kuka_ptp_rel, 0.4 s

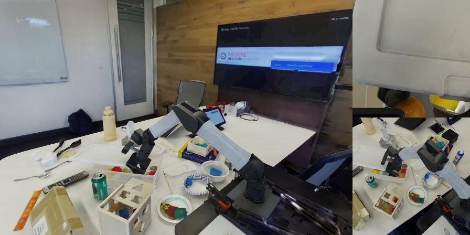R joints 14 151 109 -27 -15 -23, 503 150 49, 28 33 -90, 64 -76 -8, 74. Camera -168 566 649, 68 -66 -33, -69 -73 3

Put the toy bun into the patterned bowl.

PTP_REL {A1 0.00, A2 0.55, A3 -0.45, A4 0.51, A5 -0.06, A6 -0.13}
GRIP(73.6)
